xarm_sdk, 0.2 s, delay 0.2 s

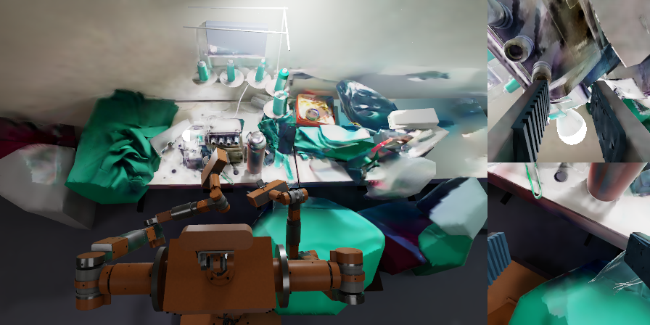R 423 -143 134, 51 27 -82, 47 -88 0, 87. L 572 68 203, 89 12 -44, -43 49 -76, 29. Camera -120 -44 1336, 50 -3 -87, -2 -100 2
right.set_servo_cartesian([422.8, -142.6, 134.2, 179.9, -34.9, 28.1])
right.set_gripper_position(838)
left.set_servo_cartesian([572.3, 68.3, 203.5, -119.9, 29.0, -98.0])
left.set_gripper_position(279)

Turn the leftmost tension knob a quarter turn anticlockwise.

right.set_servo_cartesian([422.8, -142.5, 134.2, 179.9, -34.9, 28.2])
right.set_gripper_position(846)
left.set_servo_cartesian([596.6, 63.7, 217.1, -109.1, 41.7, -103.2])
left.set_gripper_position(280)
